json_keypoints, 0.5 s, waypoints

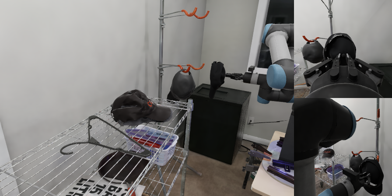R 495 -265 71, 100 7 0, 7 -100 0, 19. Camera 38 1210 406, 60 -72 -34, -77 -64 0
{"arm": {"points": [375.6, -272.7, 71.9, 494.1, -245.3, 71.5, 496.7, -284.1, 71.5]}}

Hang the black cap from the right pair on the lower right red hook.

{"arm": {"points": [415.3, -281.8, 73.1, 533.0, -256.8, 72.6, 535.6, -276.7, 72.6]}}
